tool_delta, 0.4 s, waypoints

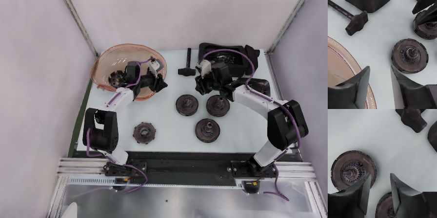R 137 812 553, -53 59 61, 75 0 66, 34. L -46 772 559, 79 38 48, 54 -6 -84, 35. Camera 950, -5 88 46, 100 6 0

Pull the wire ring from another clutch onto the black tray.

R490493513503500499501 L491563549469508515501
